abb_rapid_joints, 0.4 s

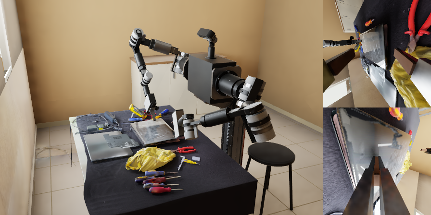R joints 19 77 -45 -115 -4 3 8, 336 -140 54, -1 73 -69, -1 69 73, 0. L joints -21 30 45 -121 27 -34 -2, 352 253 144, -9 -81 -58, 8 57 -82, 74. Camera 947 1677 837, -32 -88 -34, -94 34 0
T_ROB_R: MoveAbsJ [18.9,77.5,-44.7,-115.2,-3.8,2.6,7.8], vmax, fine, tool0;
T_ROB_R: g_MoveTo 0.0;
T_ROB_L: MoveAbsJ [-21.5,30.1,44.6,-120.9,26.7,-33.7,-1.7], vmax, fine, tool0;
T_ROB_L: g_MoveTo 74.0;

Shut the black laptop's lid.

T_ROB_R: MoveAbsJ [18.0,79.1,-45.6,-114.9,-3.5,4.1,7.7], vmax, fine, tool0;
